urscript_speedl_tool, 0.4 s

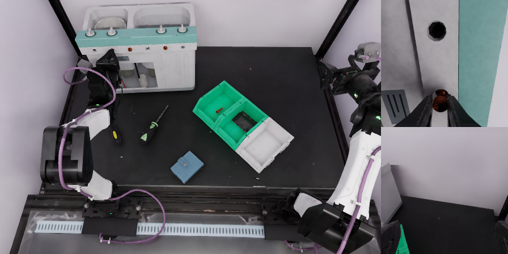R 395 551 495, -22 19 96, 97 1 22, 86. L -279 682 653, -5 0 100, 8 -100 0, 13. Camera 955, -1 88 47, 100 1 0

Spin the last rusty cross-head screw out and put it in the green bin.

speedl(in_tool([0.000, 0.000, 0.000, 0.00, 0.00, 0.00]), a=5) # right
rq_move(1) # right
speedl(in_tool([0.003, 0.000, 0.001, 0.01, 0.00, 0.00]), a=5) # left
rq_move(255) # left
